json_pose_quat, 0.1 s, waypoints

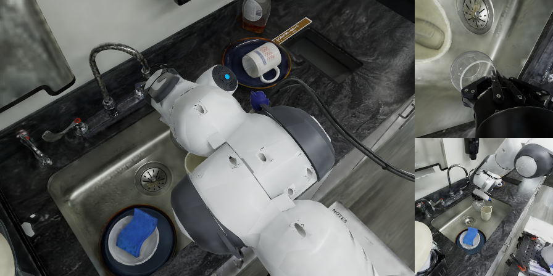R 702 -114 -42, 44 18 -88, 81 36 47, 5. Camera 173 177 855, 40 -31 -86, -62 -79 0
{"arm": {"position": [0.702, -0.114, -0.042], "rotation": [0.139, 0.531, 0.812, 0.199], "gripper": 0.005}}

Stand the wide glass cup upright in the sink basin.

{"arm": {"position": [0.704, -0.112, -0.058], "rotation": [0.136, 0.531, 0.810, 0.211], "gripper": 0.000}}
